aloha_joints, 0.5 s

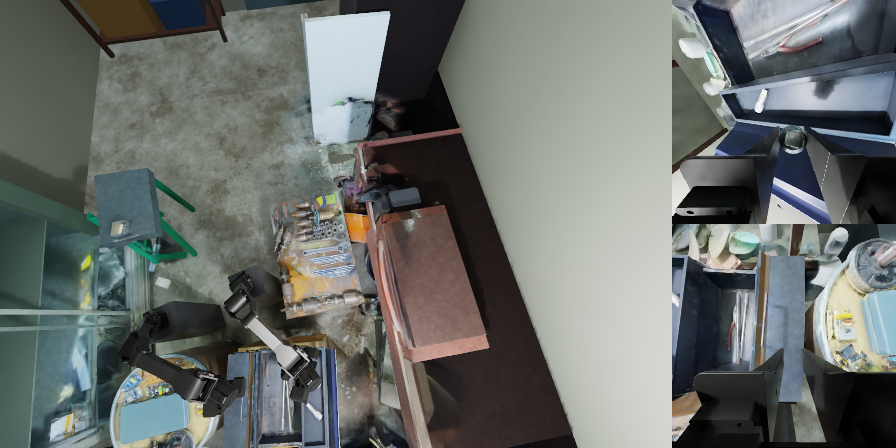R joints -139 118 112 -72 21 57, 373 39 287, 38 -16 -91, -33 -94 2, 20. L joints -159 114 87 -35 14 141, 469 333 225, 52 -6 -85, -70 55 -46, 24. Camera 292 529 1458, -28 12 -95, 41 91 0
[-2.782, 1.982, 1.520, -0.609, 0.242, 2.465, 0.28, -2.432, 2.057, 1.954, -1.263, 0.374, 1.003, 0.24]

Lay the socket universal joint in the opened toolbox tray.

[-2.880, 2.254, 1.751, -0.569, 0.231, 2.517, 0.00, -2.432, 2.057, 1.954, -1.263, 0.374, 1.003, 0.23]
